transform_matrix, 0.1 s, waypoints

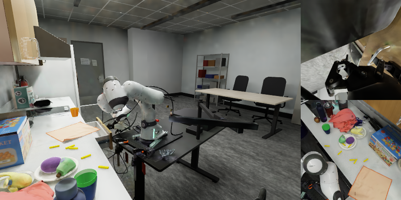R 120 -401 -4, 24 -55 -80, 90 -17 39, 88. Camera 811 850 612, -68 -70 -21, -71 70 0
matrix: 0.351 0.904 0.244 0.120 0.820 -0.171 -0.547 -0.401 -0.453 0.392 -0.801 -0.004; gripper: 0.088

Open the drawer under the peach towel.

matrix: 0.347 0.914 0.209 0.100 0.820 -0.187 -0.541 -0.395 -0.455 0.359 -0.815 -0.005
